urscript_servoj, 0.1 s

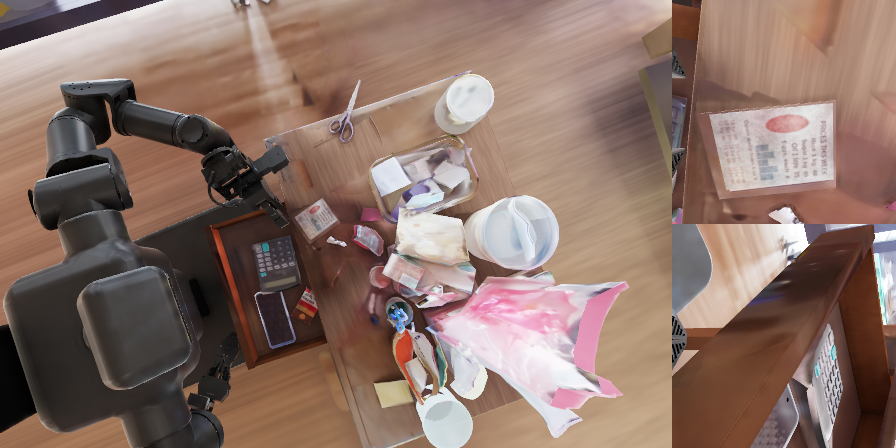R joints 61 -23 5 -76 12 -59 18, -5 -150 -93, 55 71 -44, 79 -61 0, 0. L joints 15 50 -8 -134 128 43 63, 272 115 33, 17 -45 -88, 9 -88 47, 46. Camera 380 -4 1177, 1 4 -100, 93 -38 0
servoj([1.0721, -0.3947, 0.0950, -1.3227, 0.2123, -1.0328, 0.3202]) # right
rq_move(255) # right
servoj([0.2667, 0.8745, -0.1323, -2.3312, 2.2255, 0.7466, 1.0997]) # left
rq_move(147) # left

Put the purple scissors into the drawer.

servoj([0.1419, 0.8318, -0.1706, -2.3476, 2.2701, 0.5424, 1.3808]) # left
rq_move(145) # left
